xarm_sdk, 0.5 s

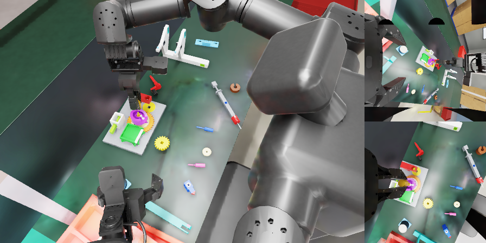R 502 -74 132, 1 0 -100, -45 89 0, 25. L 336 176 191, 40 -57 -71, -82 -57 0, 108. Camera 101 321 886, 25 -46 -85, -88 -47 0
right.set_servo_cartesian([501.7, -73.8, 131.8, -179.8, 0.3, -153.3])
right.set_gripper_position(197)
left.set_servo_cartesian([335.8, 175.6, 191.4, -179.9, -44.5, -55.1])
left.set_gripper_position(850)

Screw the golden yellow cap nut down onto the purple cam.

right.set_servo_cartesian([501.4, -68.2, 117.3, -180.2, 0.2, -132.4])
right.set_gripper_position(0)
left.set_servo_cartesian([335.6, 175.5, 191.3, -179.9, -44.5, -55.1])
left.set_gripper_position(848)
